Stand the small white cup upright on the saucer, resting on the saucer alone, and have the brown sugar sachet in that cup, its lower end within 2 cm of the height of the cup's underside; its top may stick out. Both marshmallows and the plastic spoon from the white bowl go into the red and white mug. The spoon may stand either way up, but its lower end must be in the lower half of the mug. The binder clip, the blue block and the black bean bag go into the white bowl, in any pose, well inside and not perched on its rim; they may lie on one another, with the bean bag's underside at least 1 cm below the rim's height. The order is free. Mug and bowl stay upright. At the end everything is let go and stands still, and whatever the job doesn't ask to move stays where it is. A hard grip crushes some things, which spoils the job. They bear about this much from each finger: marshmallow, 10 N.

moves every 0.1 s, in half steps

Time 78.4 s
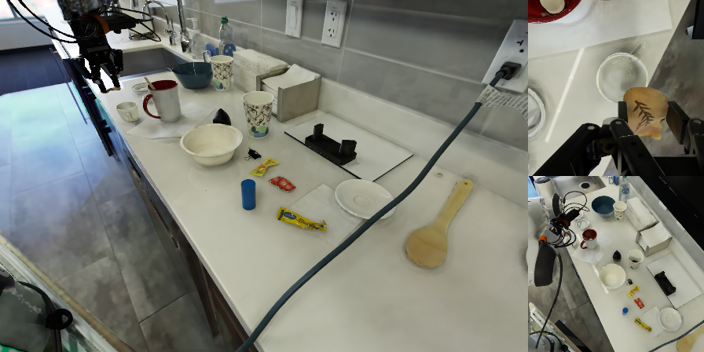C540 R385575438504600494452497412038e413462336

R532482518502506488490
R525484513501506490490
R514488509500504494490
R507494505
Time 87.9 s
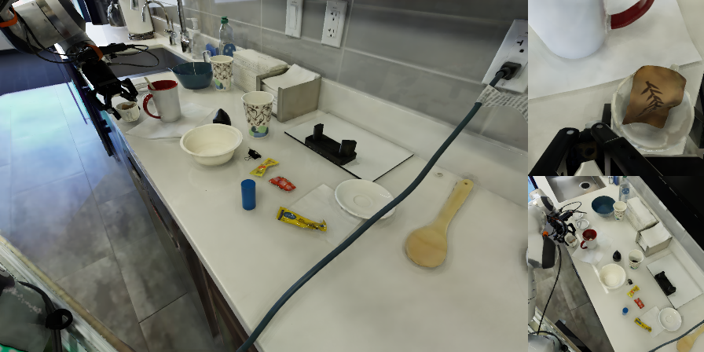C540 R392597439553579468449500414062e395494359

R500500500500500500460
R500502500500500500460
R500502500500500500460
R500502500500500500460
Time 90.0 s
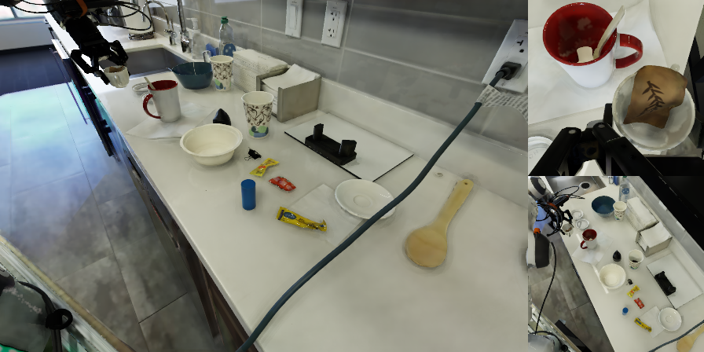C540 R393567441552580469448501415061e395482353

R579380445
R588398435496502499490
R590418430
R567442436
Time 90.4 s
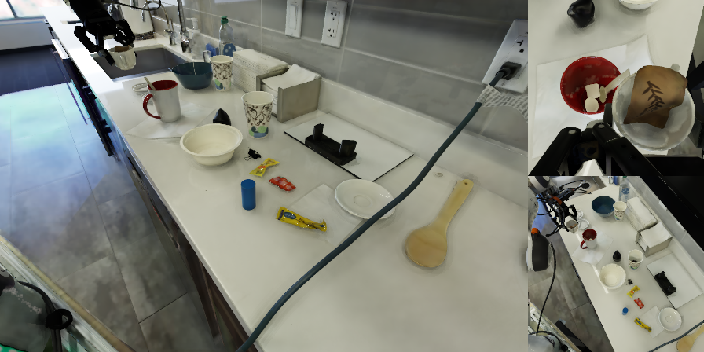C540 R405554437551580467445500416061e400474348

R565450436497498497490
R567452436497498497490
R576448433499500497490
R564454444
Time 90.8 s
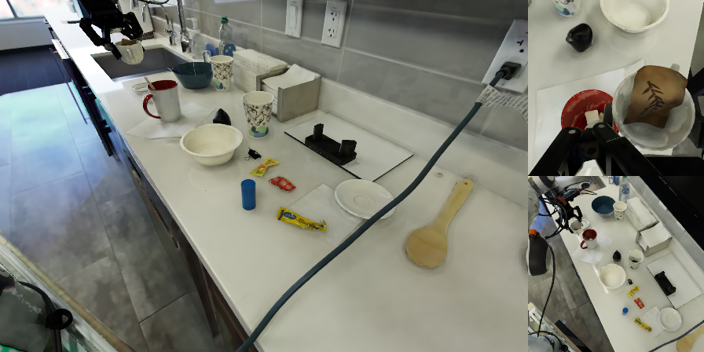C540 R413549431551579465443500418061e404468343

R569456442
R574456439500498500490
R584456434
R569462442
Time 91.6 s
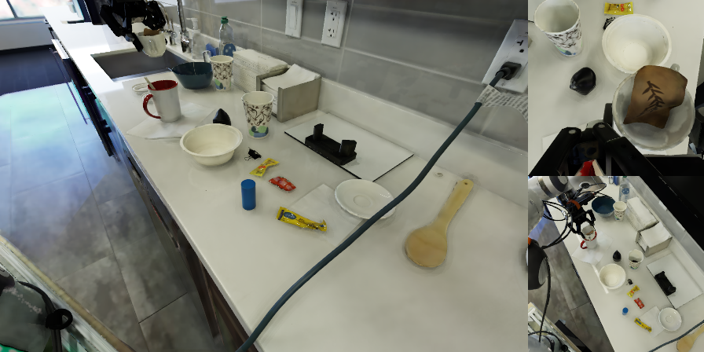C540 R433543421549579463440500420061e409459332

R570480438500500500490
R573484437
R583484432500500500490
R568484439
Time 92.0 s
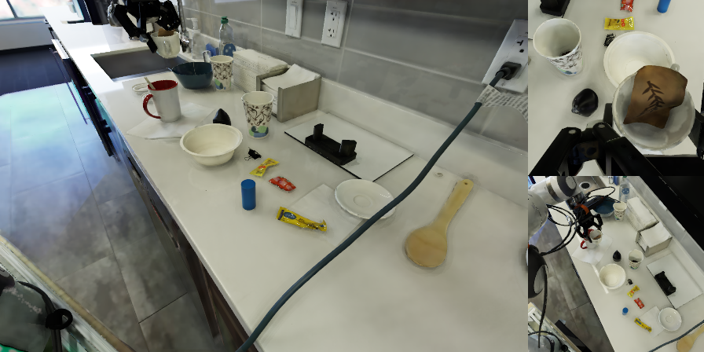C540 R444542415548579462438499421061e411456327

R570484438
R571486436500498500490
R579486432501500498490
R565486440
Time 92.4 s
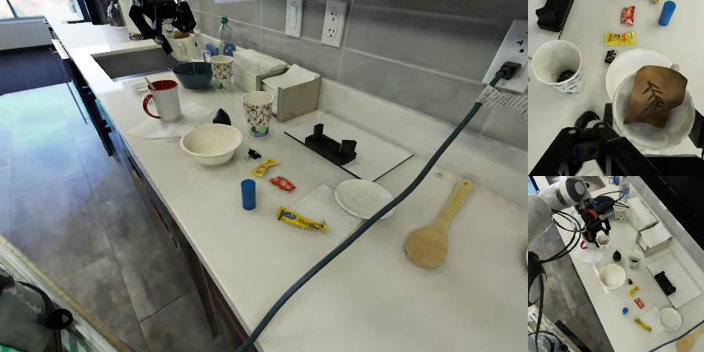C540 R453542411547579461437499423061e412454324

R568484439
R572484438501498498490
R583484434
R569484442
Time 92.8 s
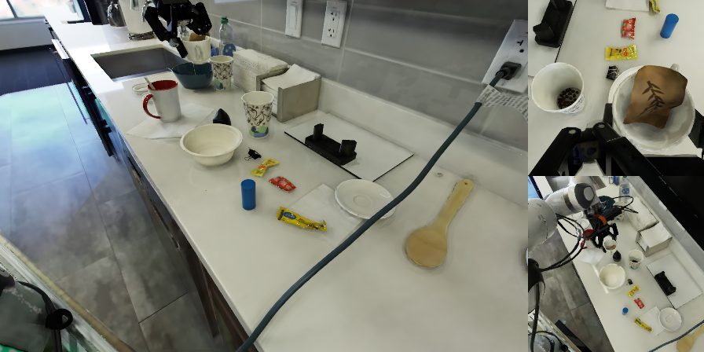C540 R464542404545579460434499425061e414452320

R572484440499498497490
R574482439
R584482436499498496490
R570484444
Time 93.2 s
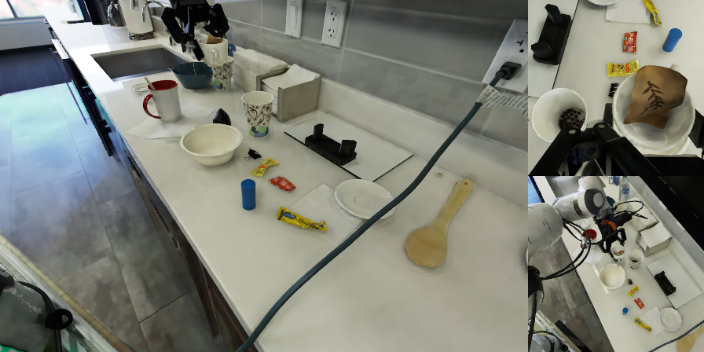C540 R474542399544580458432499426061e416451317

R573484443499496496490
R576484440499496496490
R584484436498496495490
R568482443498496495490
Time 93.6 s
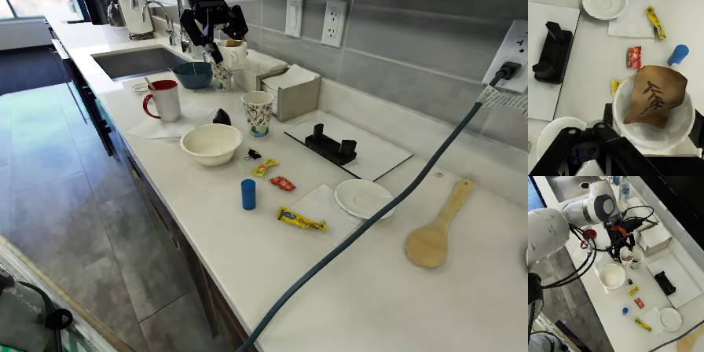C540 R483543394543580458431499428061e417451315

R571490442498496495490
R571498442499496496490
R581504439499496496490
R563500446498496495490
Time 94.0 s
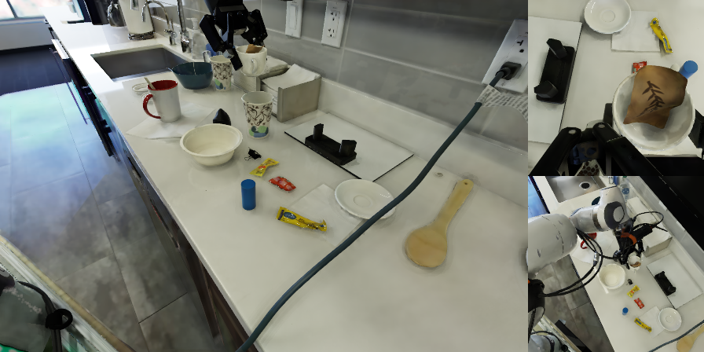C540 R493544389542580457429499429061e419451314

R563512446498496495490
R562524450498496495490
R569536448498496495490
R556530456497496497490
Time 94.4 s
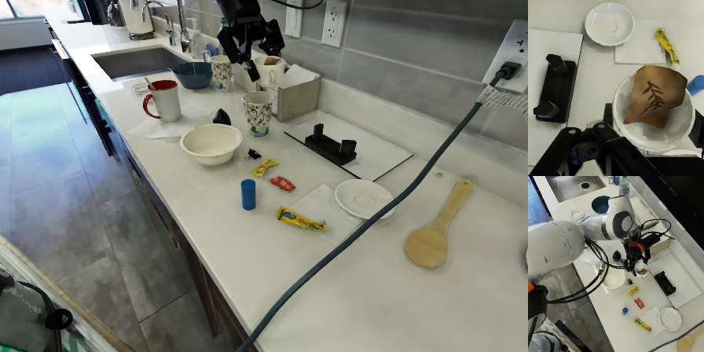C540 R503549382541580457428500431061e422451313

R555538458497496497490
R554546460497496497490
R561554458497496497490
R549542464497496497490
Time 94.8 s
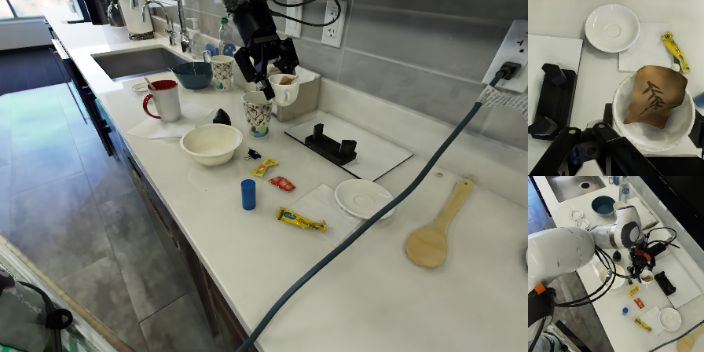C540 R510557378541580456427500432061e426453315

R551546463497496497490
R553548463497496497490
R559554459498496495490
R549542464498496495490
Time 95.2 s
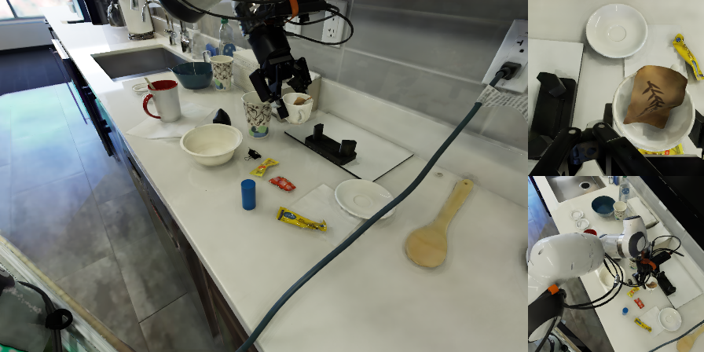C540 R518565374540580456427499432061e430455318

R551544463498498495490
R551548463
R556550462498500495490
R549540468
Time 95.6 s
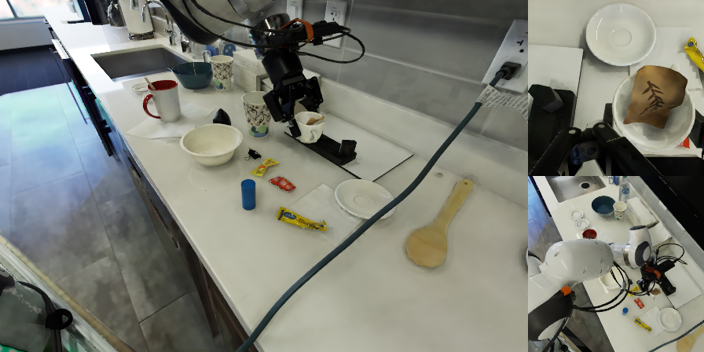C540 R524574370539580455426499433061e434458320

R546536472
R543526479498498495490
R542520483498498493490
R539516484498498493490
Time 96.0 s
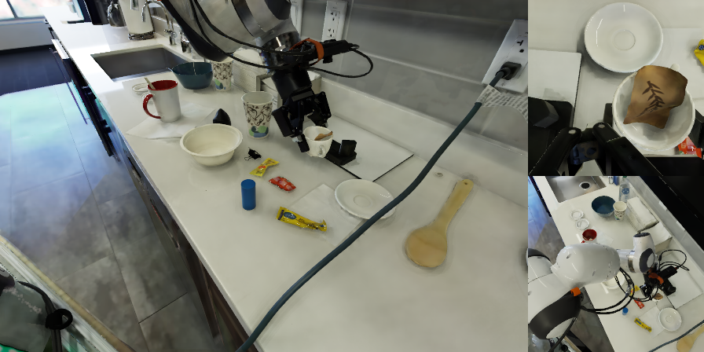C540 R528580367539580454425498434061e438461322

R537512485498498493490
R532508486498498495490
R530506487
R527504488498498495490
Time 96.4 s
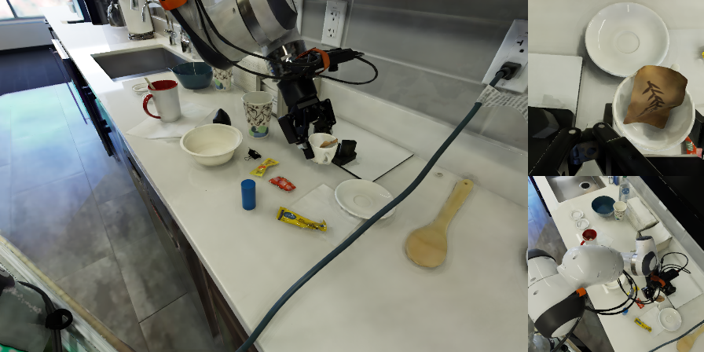C540 R531583366538580454425498434061e440463323

R527502488500498494490
R527502488500498494490
R525498490498498493490
R520494490498496495490
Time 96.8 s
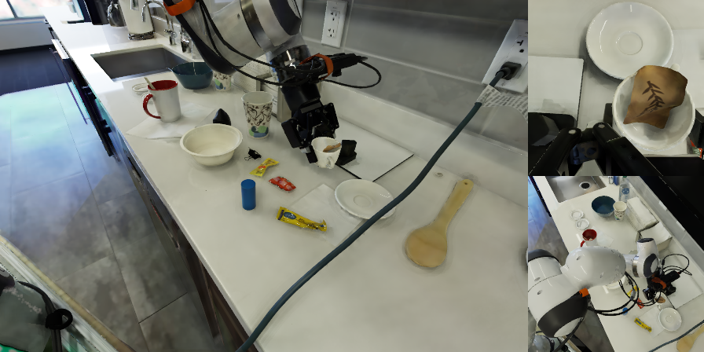C540 R532585365538580454424499435061e441464323

R517492493498496495490
R515488495498496495490
R515488495498496495490
R513488492498496495490
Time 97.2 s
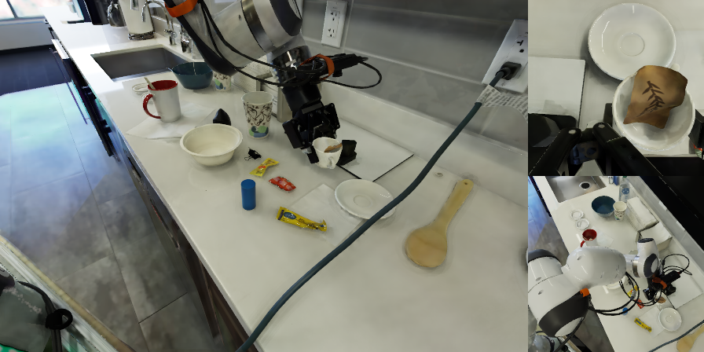C540 R533585365539580454425499434061e441464323

R511490493
R506492494
R501494496
R499496497
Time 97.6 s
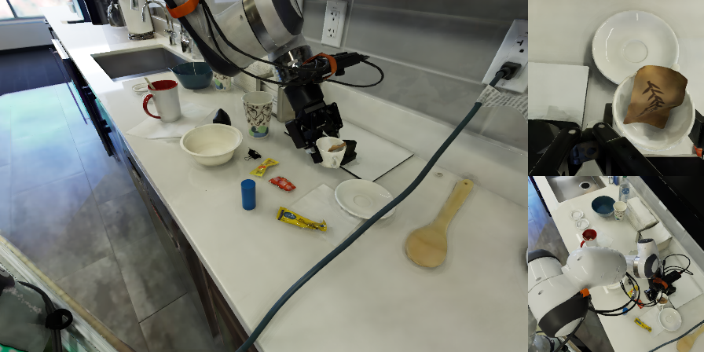C540 R535584364541579454425499433061e441464323

R496496499
R496496499
R496496499
R496496499
R496496499
R494498498
R494500498
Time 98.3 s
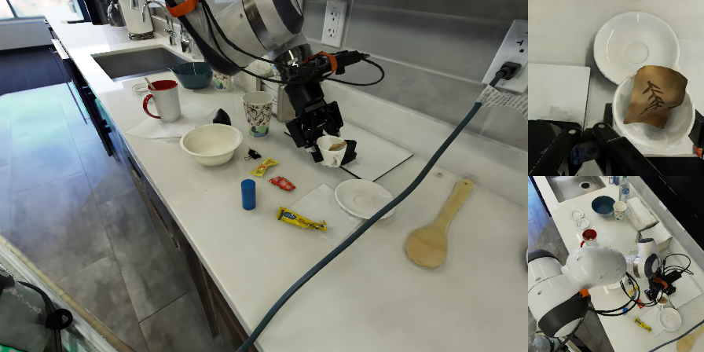C540 R535584365541579454425500433061e441464323

R495500496
R495502496
R494500498
R496500499
hold
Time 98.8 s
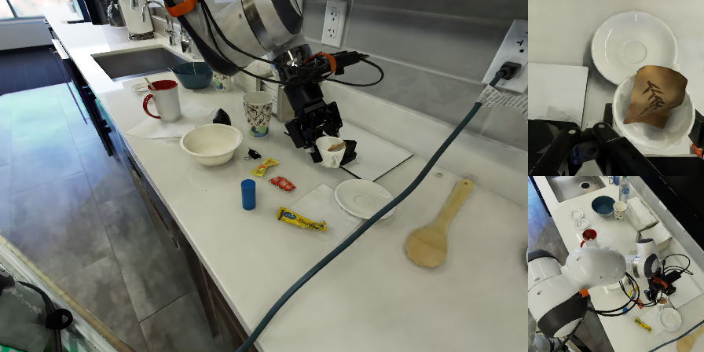C540 R535584364541579454425500433061e441464323

hold
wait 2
R521504478
R540510457
R541510455
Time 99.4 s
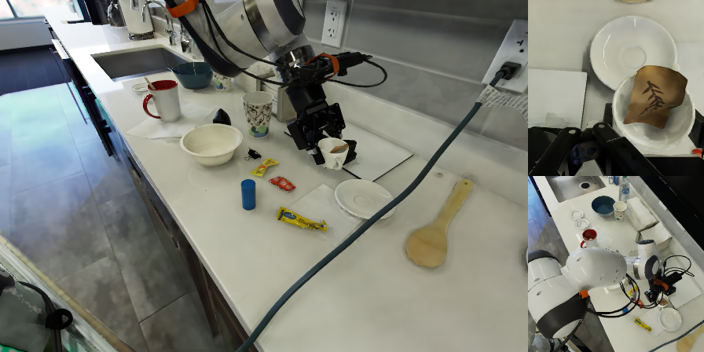C540 R537584361541578454425500434061e441464322

R553512444
R558516442
R560516443
R560520445
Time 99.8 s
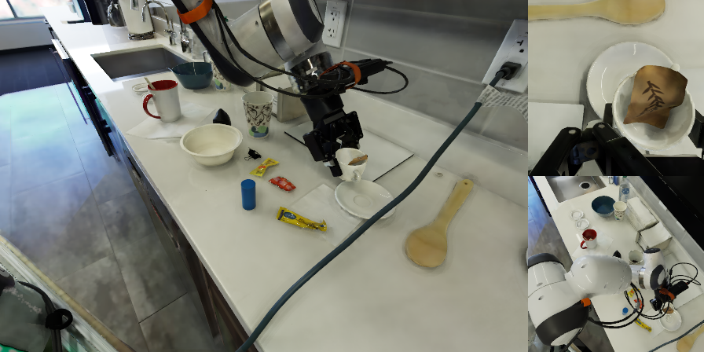C540 R544585352541579454424501435061e444464320

R555524451
R547526461
R539534473
R531536483
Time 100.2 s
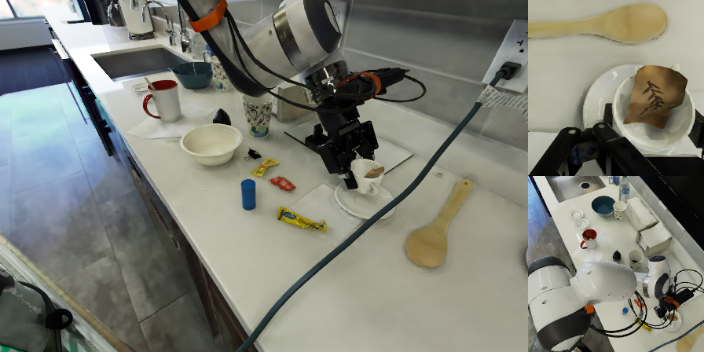C540 R549586346541579454424501435061e446464318

R526532492
R522532497
R521530501
R521528501
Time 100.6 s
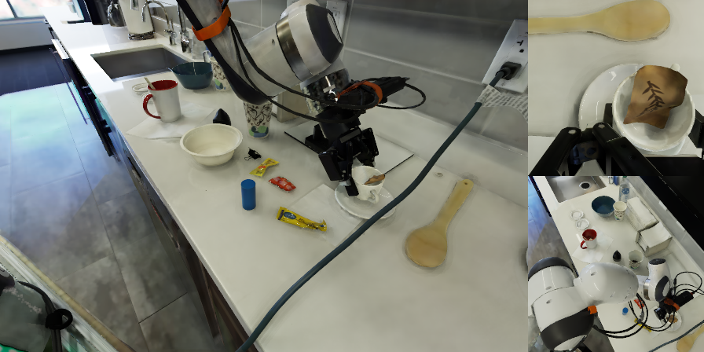C540 R549590345541579454425500434061e447466319

R521530501
R523530502
R522530503
R522526503
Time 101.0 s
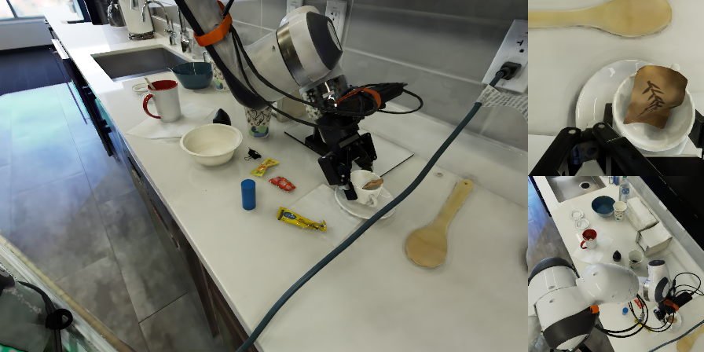C540 R549592345540579454425500434061e448466320

R522520503
R524516504
R524512504
R524512504
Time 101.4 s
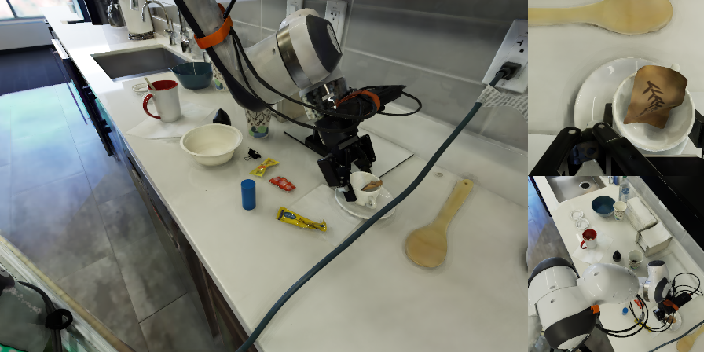C540 R549593345540579454425499433061e449467320

R524512504
R522512503
R516510503
R509506503
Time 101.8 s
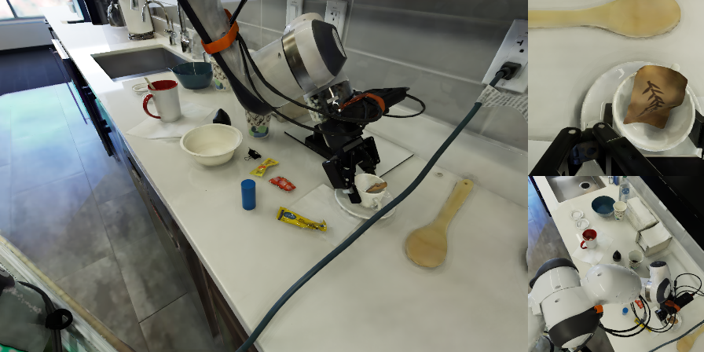C540 R552594345541579454425500433061e450469321

R503502503
hold
R496496501
R496498501
R494498500
R494498500
R494498500
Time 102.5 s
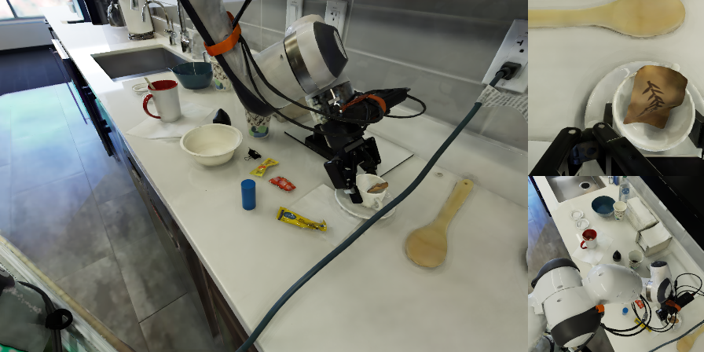C540 R552595345541579454426500433061e451470321

R494498498
R497498497
R497496497
R497496497
R497496497
R497496497
R497496497
R496496499
R494498498
R494498498
R495500496
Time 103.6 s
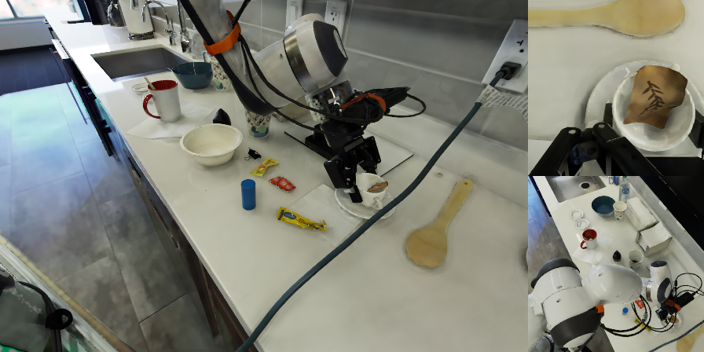C540 R552595345541579454426500433061e451469321

R497500497
hold
hold
hold
hold
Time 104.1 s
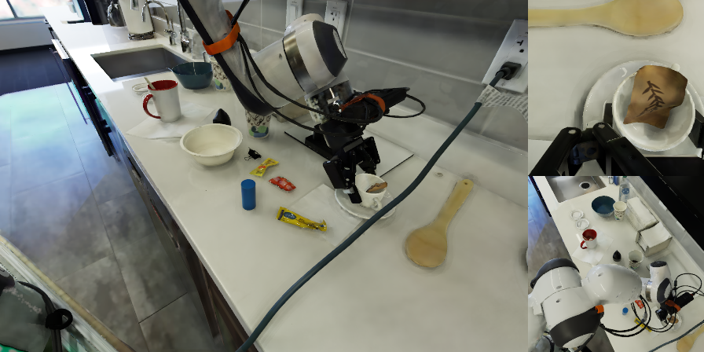C540 R552595345541579454425500433061e450469321

R500500500500500500523
R500500500500500500523
R500500500500500500523
R500500500500500500517
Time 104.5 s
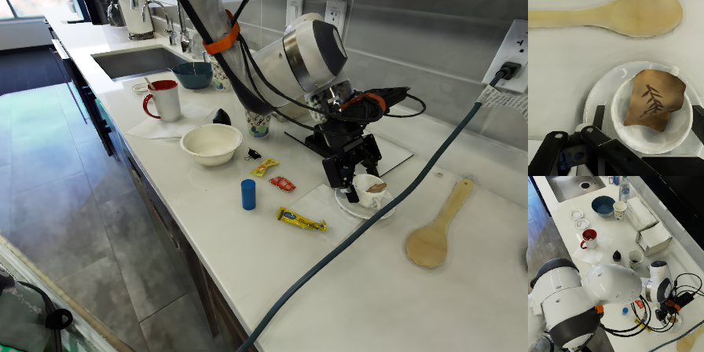C540 R552594345541579454425500433075e450469321

R500502500500500500508
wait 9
R488474517
R474448533
R450424552502512501500
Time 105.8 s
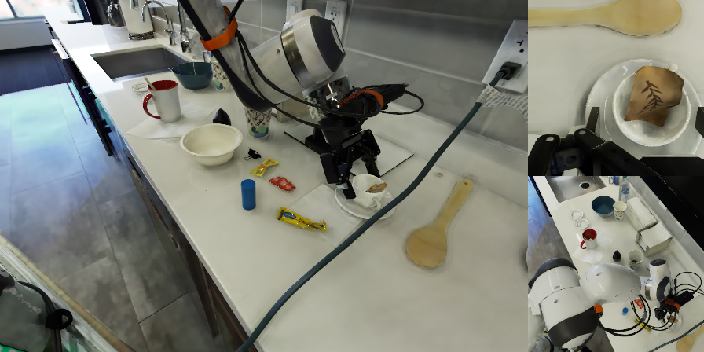C540 R551592347541579454425500433084e449468320

R428410568505522504500
R419428567508538507500
R425452563512546508500
R437480554514552509500
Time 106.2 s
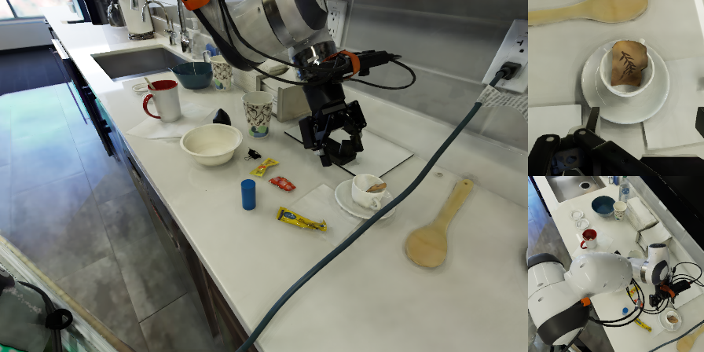C540 R541581355534580451417500444084e444464320

R445498549514554509500
R452508547514556507500
R454512552514556507500
R455516556514556507500
